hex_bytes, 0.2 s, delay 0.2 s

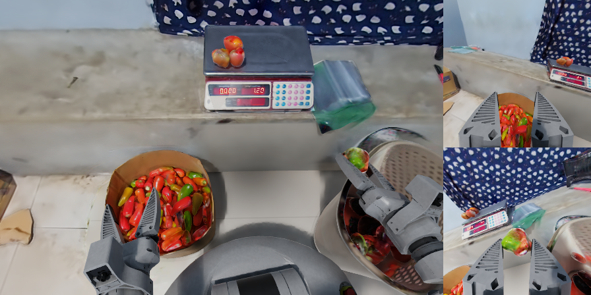R 348 584 256, -10 44 89, 93 36 -7, 77. L -205 553 143, -24 41 88, 94 -14 32, 101. Base. Camera 1117, 0 89 46, 100 0 0

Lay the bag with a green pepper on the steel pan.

8AE7338DE81A8017A268E8B187490081380E85336C800800800
